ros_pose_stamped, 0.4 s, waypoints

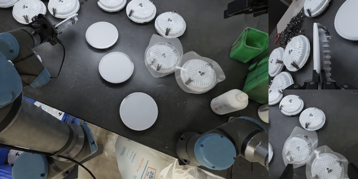R 377 -351 437, 50 3 -87, 4 -100 -2, 87. L 598 311 167, 78 -15 -61, -60 -45 -65, 8. Camera 60 -9 757, 32 -6 -95, -8 -100 4
right_pose: {position: {x: 0.3769, y: -0.3515, z: 0.4365}, orientation: {x: -0.966, y: -0.016, z: -0.258, w: 0.012}}
right_gripper: {position: 0.0873}
left_pose: {position: {x: 0.5982, y: 0.3114, z: 0.1665}, orientation: {x: -0.749, y: 0.495, z: -0.407, w: 0.168}}
left_gripper: {position: 0.0076}

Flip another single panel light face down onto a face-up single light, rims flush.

right_gripper: {position: 0.0875}
left_pose: {position: {x: 0.6065, y: 0.2434, z: 0.1942}, orientation: {x: -0.880, y: 0.152, z: -0.443, w: -0.081}}
left_gripper: {position: 0.0002}
